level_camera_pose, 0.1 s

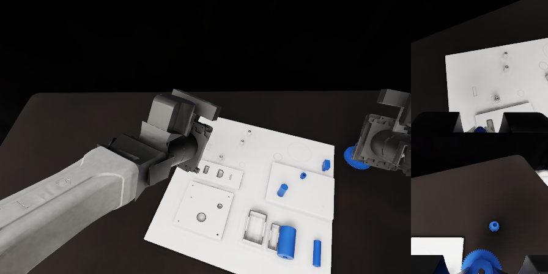R 364 485 306, 24 68 70, 95 0 -32, 30. L -24 487 302, 38 68 63, 86 0 -52, 11. Camera 559, 0 80 59, 100 1 0
R591621326524568570595500468030 L494622325538568563586500448011

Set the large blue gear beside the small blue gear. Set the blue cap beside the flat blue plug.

R597620324527565571593500464000 L484619325533566568590500456000
